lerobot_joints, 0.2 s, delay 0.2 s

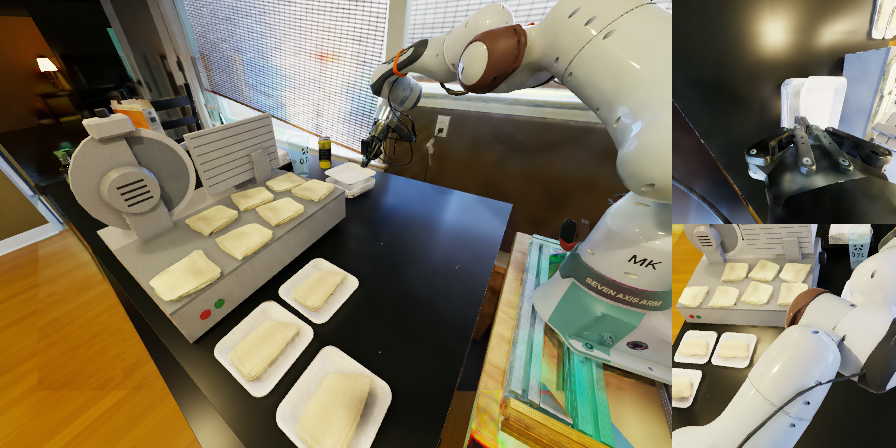R joints -35 63 1 -55 32 100 -34, 667 -303 81, 12 56 -82, 16 80 57, 7. Camera 198 494 473, 50 -63 -59, -80 -60 -4
{"j1.pos": -35.2, "j2.pos": 62.9, "j3.pos": 0.5, "j4.pos": -54.5, "j5.pos": 31.9, "j6.pos": 100.5, "j7.pos": -33.7, "grip.pos": 8}

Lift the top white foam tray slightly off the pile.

{"j1.pos": -35.2, "j2.pos": 63.3, "j3.pos": 0.5, "j4.pos": -53.7, "j5.pos": 31.9, "j6.pos": 100.2, "j7.pos": -33.2, "grip.pos": 7}
